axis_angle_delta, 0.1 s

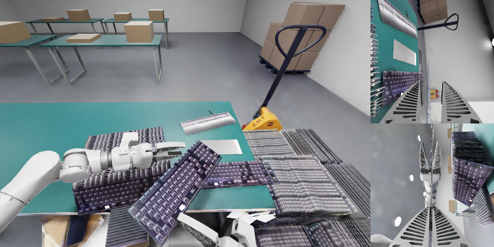R 199 31 188, 46 85 26, 7 26 -96, 3. L 430 45 213, 35 -91 -22, -8 -26 96, 49. Base. Camera 59 23 675, 75 0 -66, 1 -100 0

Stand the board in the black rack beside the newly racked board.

right position: 0.5 1.0 0.3; rotation: -0.12 -0.25 0.96 0.2; gripper: 0.0
left position: 0.0 0.0 0.0; gripper: 5.1
base: 0.0 0.0 0.0
